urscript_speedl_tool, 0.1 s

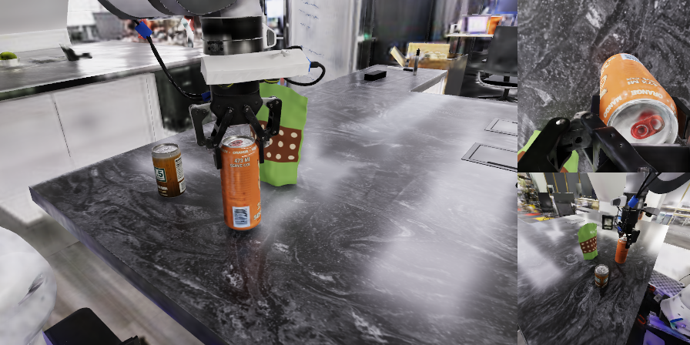R -40 243 534, 0 100 -3, -95 -1 -30, 67. Camera 372, -2 45 89, 100 3 0

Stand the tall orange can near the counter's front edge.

speedl(in_tool([0.000, 0.004, 0.003, 0.00, 0.00, 0.00]), a=5)
rq_move(180)
